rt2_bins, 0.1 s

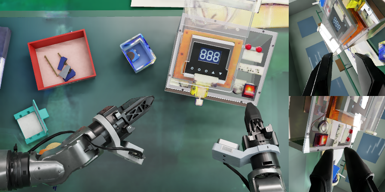R 249 -240 132, 91 7 -40, 38 19 90, 15. L 265 -27 170, 59 -75 -29, 10 43 -90, 28. Camera 169 -15 859, 15 -2 -99, -1 -100 1

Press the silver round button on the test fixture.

0 128 128 128 128 128 128 210 128 128 128 128 128 128 167
